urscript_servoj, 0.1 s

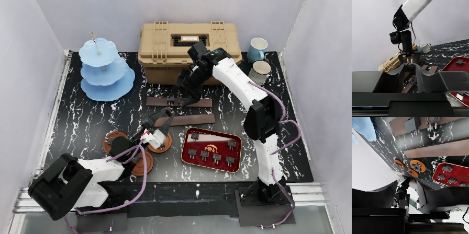R joints 30 125 120 -68 -29 56, 354 12 169, -1 55 -84, -38 -77 -51, 59. L joints -40 75 12 83 14 30, 251 53 234, 54 -77 34, -57 -63 -53, 31. Camera -164 50 946, 49 -3 -87, -5 -100 0
servoj([0.5244, 2.1805, 2.0972, -1.1944, -0.5114, 0.9805]) # right
rq_move(89) # right
servoj([-0.7024, 1.3108, 0.2138, 1.4401, 0.2403, 0.5185]) # left
rq_move(168) # left

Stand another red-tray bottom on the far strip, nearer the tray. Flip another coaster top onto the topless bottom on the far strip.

servoj([0.5010, 2.2012, 2.0616, -1.2472, -0.7888, 1.0178]) # right
rq_move(198) # left
